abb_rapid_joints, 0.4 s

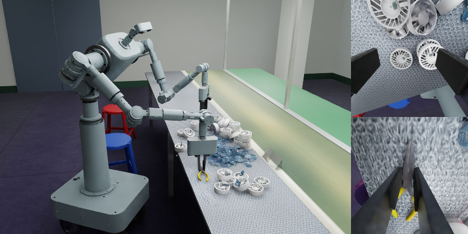R joints 4 89 -144 46 -142 82 -83, 609 -196 18, -1 0 -100, 88 47 -1, 19. L joints -155 -88 101 -112 -6 131 -15, 448 421 135, -1 2 -100, 2 -100 -2, 88. Camera 999 -1675 866, -32 88 -34, 94 34 0
T_ROB_R: MoveAbsJ [3.9,88.8,-143.5,46.4,-142.2,81.8,-83.3], vmax, fine, tool0;
T_ROB_R: g_MoveTo 18.5;
T_ROB_L: MoveAbsJ [-154.6,-88.3,101.4,-112.3,-6.1,131.0,-15.3], vmax, fine, tool0;
T_ROB_L: g_MoveTo 87.8;

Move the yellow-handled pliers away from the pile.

T_ROB_R: MoveAbsJ [3.8,89.1,-143.5,45.6,-142.3,81.3,-83.9], vmax, fine, tool0;
T_ROB_R: g_MoveTo 5.1;
